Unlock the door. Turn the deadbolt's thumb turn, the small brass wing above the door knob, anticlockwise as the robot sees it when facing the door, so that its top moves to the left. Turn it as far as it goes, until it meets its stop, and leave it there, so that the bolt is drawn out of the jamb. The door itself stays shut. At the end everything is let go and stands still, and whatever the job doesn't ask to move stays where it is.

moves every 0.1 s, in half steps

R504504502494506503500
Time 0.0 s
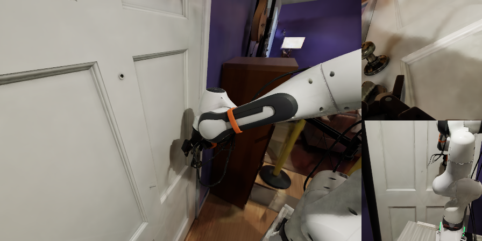C531 R512627378478597509417487445088e607523295

R508506503487512509500
R515514508474524515500
R523518509463532522500
R531526511451542529491
R533528512442550536491
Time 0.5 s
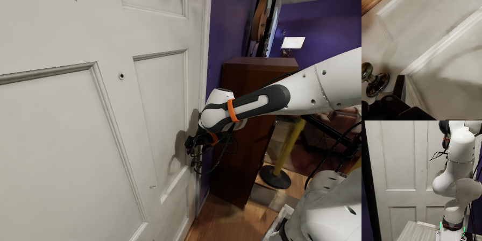C531 R515630381467594496411468467083e607523298

R533530514437554539489
R531532515435556541500
R528532517435556541493
R524530519433558541500
R524530523433558541491
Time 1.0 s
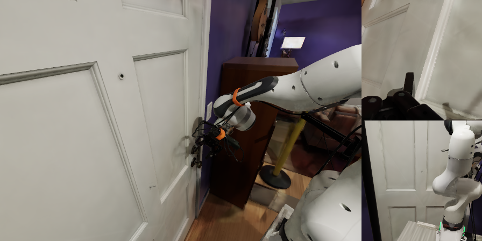C531 R522636384439576478421442520071e606523307

R523528525435558543495
R521530530435558543492
R521530532435560543500
R518530536435560541492
R518530540435560541495
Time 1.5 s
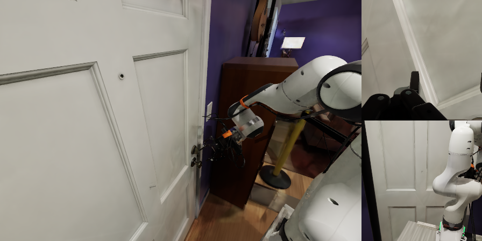C531 R526641389414547481455445570060e600525319

R516530542433560543492
R515530544431562543500
R513532548431562543492
R513532550429562543500
R512530552429562543495
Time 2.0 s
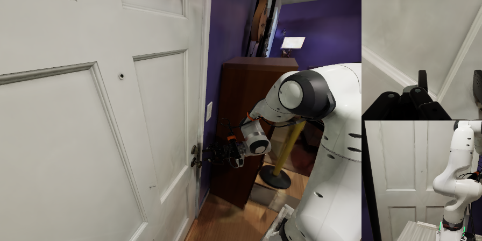C531 R528647397402518505500474597049e592531334

R512530552429562543500
R511528551431562545500
R509528549431562545500
R503524549437556541500
R497520546444550538500
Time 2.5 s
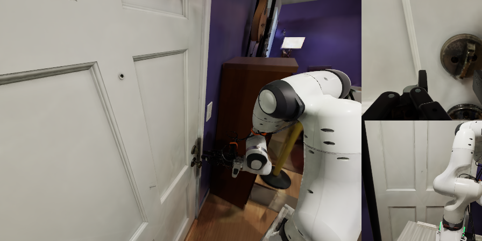C531 R528654406408504538538519591049e585537344

R485512547456540531500
R477506546465532526500
R471498541478520520500
R468496537487512513500
R468496535491506507500
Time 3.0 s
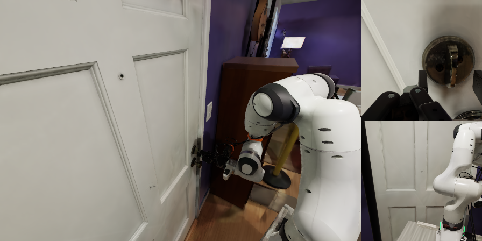C531 R523655412414500552548538579049e581539346

R470500533493504505500
R475502527494502503500
R480504522494502501500
R486504517
R493502513
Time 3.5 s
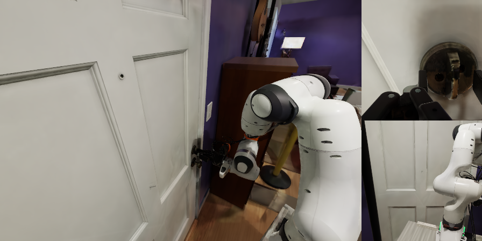C531 R520655415415500552548539579049e580540346

R495502510
R497502510
R497502508
R497500508
R497500506
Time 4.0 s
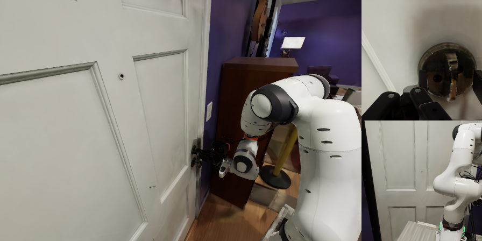C531 R520656416415500553548540578049e580540346

R498500504
hold
hold
hold
hold
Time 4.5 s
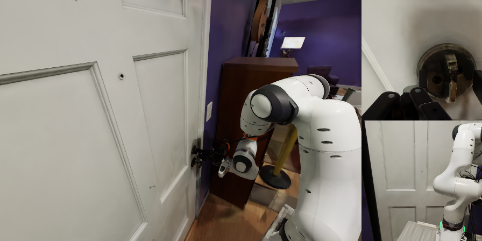C531 R519656416415501553548541577049e580540346

R500500500502500500460
R500500500502500500460
R500500500502500500460
R500500500502500500464
R500500500504500498473
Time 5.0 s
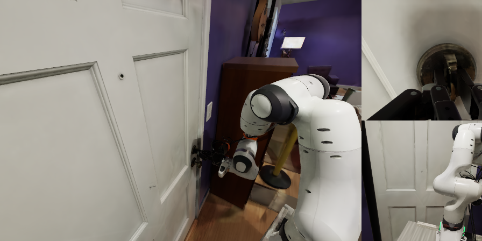C531 R519656416415500553548541577014e580540346

R500500500504500498482
R502500500519500488491
R502500500534500480491
R500500500556500466491
R500500500573500456491
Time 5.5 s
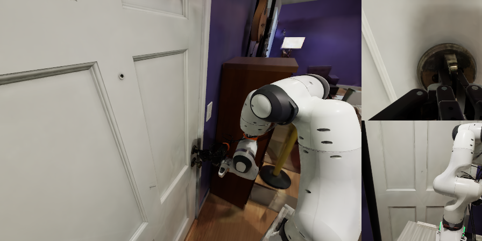C531 R519656416415501553552521583010e579540346

R500500500584500447491
R500500500590500445491
R500500500593500444491
R500500500593500442491
R500500500582500451491
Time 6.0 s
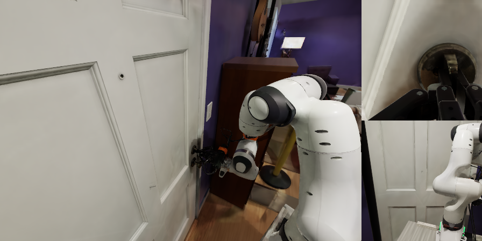C531 R519656416415501553548457577010e577540345

R500500500569500457491
R500500500554498466491
R500500500543498473491
R500500500537500478491
R500500500532500479491
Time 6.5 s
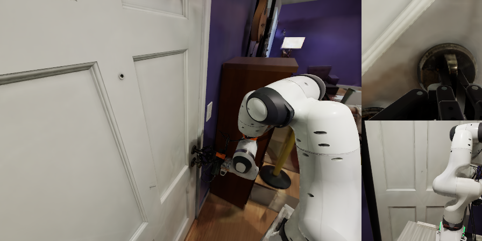C531 R519655416415501553536428559010e576541344

R500500500530500481491
R500500500530500481491
R500500500500500500490
R500500500500500500490
hold
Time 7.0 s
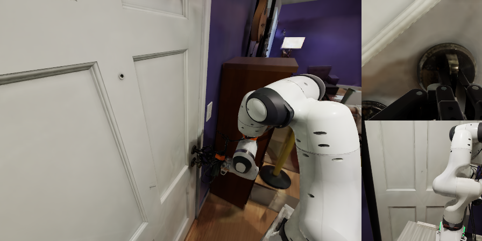C531 R519655417415501553533423554011e575541344

hold
R500500500500500500540
R502500498500500500540
R509500495500500500540
R515500490500500500540
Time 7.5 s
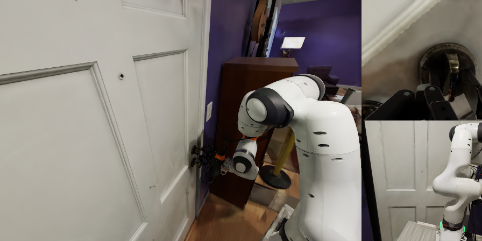C531 R519656417415501553533423554032e575541344

R537500478500500500540
R556498464500500500540
R574494450500498500540
R581490442502498502534
R563484453504498502525
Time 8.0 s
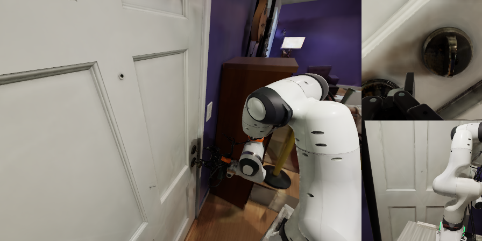C531 R528658412416503554533423555076e577541345

R540480464504498502517
R517478474504498502508
R504478480
R502476482
R502478482
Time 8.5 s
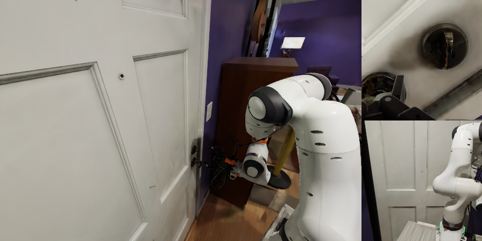C531 R531658410416502554533423554088e579540346

R506480485
R507484491
R509490495
R504496498
hold
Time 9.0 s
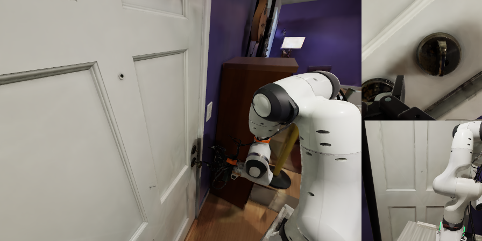C531 R532655408415501553533422554088e581538344

R500504502
R498506502
R498506502
R498506502
R498506502
R498506502
R498506502
R498506502
R498506502
R498504502
R498504504
R498502504
R498502504
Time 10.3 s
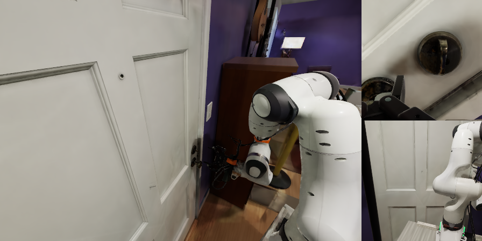C531 R532655408415501553533422554088e581539344

hold
hold
hold
hold
hold
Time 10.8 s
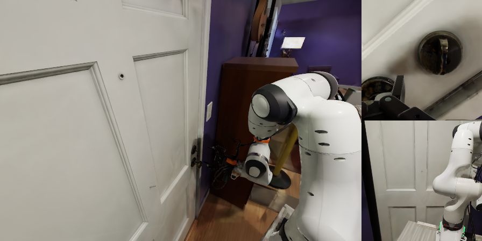C531 R532656409415501553533422554088e581539345

hold
hold
hold
hold
hold
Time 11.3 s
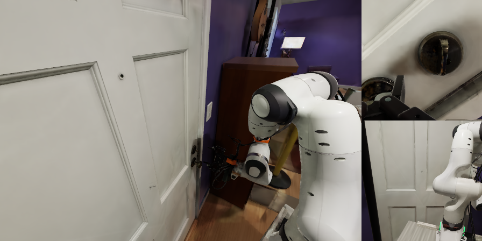C531 R532656409415501553533422554088e581539345

hold
hold
hold
hold
hold
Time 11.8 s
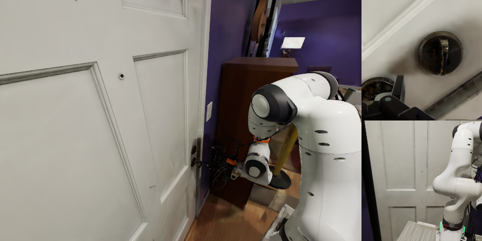C531 R532656409415501553533422554088e581539345

done
